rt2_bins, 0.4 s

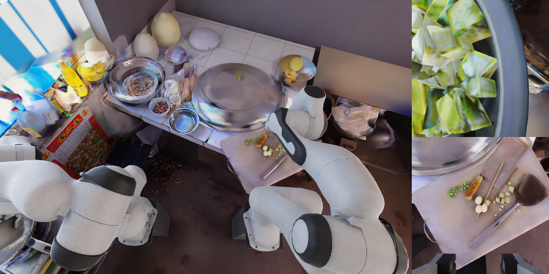R 312 -365 315, 0 1 -100, -4 -100 -1, 38. L -116 611 382, -91 -5 -41, 18 -95 -27, 13. Camera -176 -14 1142, 48 0 -88, 4 -100 2

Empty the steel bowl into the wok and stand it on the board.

0 128 128 128 128 128 128 126 128 127 128 128 128 127 255
